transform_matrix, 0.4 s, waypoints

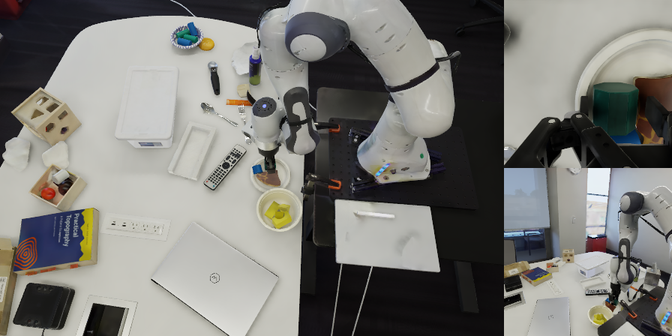R 341 -27 28, -10 0 -99, -20 98 2, 58. Camera 357 577 1176, 4 -45 -89, -100 -10 1
matrix: -0.975 -0.198 -0.105 0.341 -0.198 0.980 -0.004 -0.027 0.103 0.017 -0.994 0.028; gripper: 0.058

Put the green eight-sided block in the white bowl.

matrix: -0.976 -0.196 -0.091 0.345 -0.195 0.981 -0.023 -0.030 0.094 -0.004 -0.996 0.029; gripper: 0.019
